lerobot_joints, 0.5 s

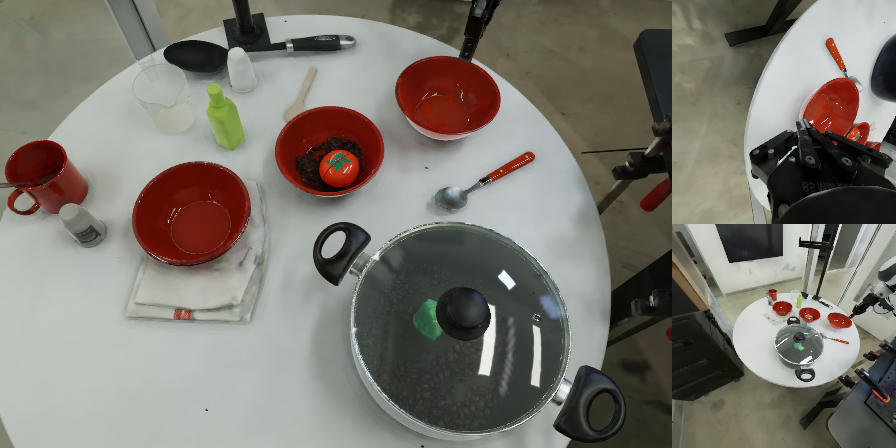R joints -75 52 27 -114 3 149 -35, 422 -325 71, 17 42 -89, 31 83 46, 1. Camera 580 302 667, 5 -46 -89, -100 -7 -2
{"j1.pos": -74.7, "j2.pos": 51.8, "j3.pos": 27.3, "j4.pos": -114.2, "j5.pos": 2.6, "j6.pos": 148.7, "j7.pos": -35.4, "grip.pos": 1}

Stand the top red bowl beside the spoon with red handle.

{"j1.pos": -73.5, "j2.pos": 51.5, "j3.pos": 26.0, "j4.pos": -114.8, "j5.pos": 1.1, "j6.pos": 150.2, "j7.pos": -34.3, "grip.pos": 0}
